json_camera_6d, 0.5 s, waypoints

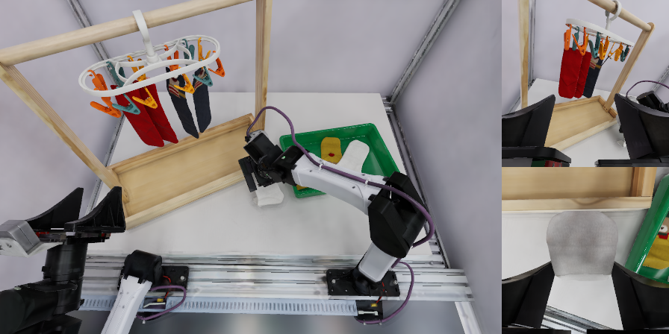R 39 37 859, -20 1 98, 91 -37 19, 78. L -297 49 511, 2 -98 21, 94 -5 -32, 87. Camera 864, -1 -52 -86
{"right": {"position": [0.039, 0.037, 0.859], "rotation": [-0.361, -0.930, -0.069, 0.910, -0.367, 0.193], "gripper": 0.078}, "left": {"position": [-0.297, 0.049, 0.511], "rotation": [-0.327, -0.202, -0.923, 0.945, -0.052, -0.323], "gripper": 0.087}}

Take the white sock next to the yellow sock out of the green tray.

{"right": {"position": [0.040, 0.045, 0.852], "rotation": [-0.295, -0.917, -0.268, 0.922, -0.347, 0.174], "gripper": 0.073}, "left": {"position": [-0.297, 0.049, 0.511], "rotation": [-0.326, -0.201, -0.924, 0.945, -0.052, -0.322], "gripper": 0.087}}
